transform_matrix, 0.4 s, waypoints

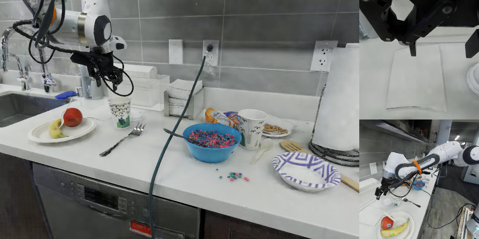R 649 437 138, 20 29 -94, 41 -89 -19, 71. Camera 149 -364 366, 71 59 -39, 63 -77 -1
matrix: 0.893 0.406 0.195 0.649 0.343 -0.893 0.291 0.437 0.293 -0.193 -0.936 0.138; gripper: 0.071

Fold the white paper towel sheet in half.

matrix: 0.893 0.405 0.196 0.649 0.343 -0.894 0.288 0.438 0.292 -0.190 -0.937 0.137
